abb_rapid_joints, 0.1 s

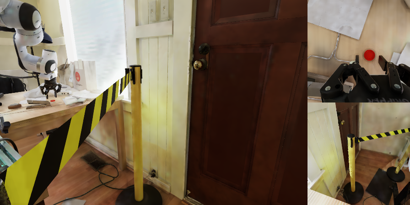R joints 37 59 15 -80 1 153 137, 491 610 37, 2 32 -95, 100 -7 -1, 54. Camera -21 -697 329, 78 56 -28, 58 -81 -1
MoveAbsJ [36.9,59.3,15.1,-80.3,1.3,152.6,136.7], vmax, fine, tool0;
g_MoveTo 53.9;

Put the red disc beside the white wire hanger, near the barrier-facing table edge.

MoveAbsJ [38.6,62.4,13.9,-75.6,0.9,150.9,137.3], vmax, fine, tool0;
